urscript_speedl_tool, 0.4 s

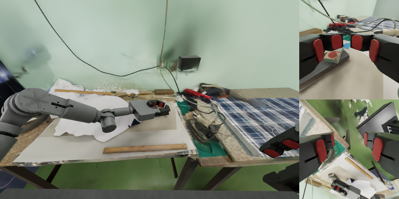R 420 391 156, -12 99 8, -61 -1 -79, 106. L 132 504 622, 82 28 49, 51 1 -86, 2. Base. Camera 608, 0 58 82, 100 0 0

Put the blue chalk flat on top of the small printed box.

speedl(in_tool([0.000, 0.000, 0.000, 0.00, 0.00, 0.00]), a=5) # right
rq_move(0) # right
speedl(in_tool([0.006, -0.110, -0.018, 0.11, -0.15, 0.05]), a=5) # left
rq_move(254) # left
set_base([0.000, 0.000, 0.000])
